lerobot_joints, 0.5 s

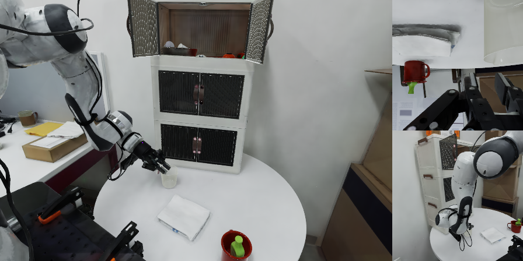R joints 42 71 -18 -87 -43 120 152, 573 82 117, 13 -85 -51, 99 12 5, 28. Camera 9 -373 618, 80 44 -40, 50 -87 4
{"j1.pos": 42.3, "j2.pos": 71.2, "j3.pos": -17.8, "j4.pos": -86.9, "j5.pos": -43.0, "j6.pos": 120.4, "j7.pos": 151.5, "grip.pos": 32}

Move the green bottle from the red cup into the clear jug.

{"j1.pos": 39.8, "j2.pos": 53.7, "j3.pos": -27.7, "j4.pos": -117.9, "j5.pos": -46.4, "j6.pos": 146.2, "j7.pos": 152.2, "grip.pos": 42}
